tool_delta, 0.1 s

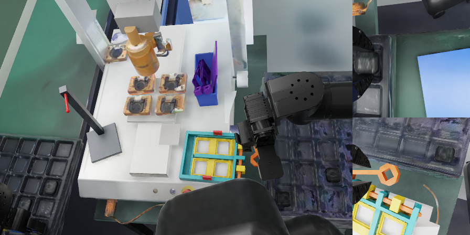R 57 897 391, 0 99 16, -99 3 -14, 21. L -571 935 199, -1 100 1, -99 -1 16, 37. Camera 967, -15 86 48, 98 18 0

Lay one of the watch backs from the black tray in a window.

R500500500500500500501 L500500500500500500463
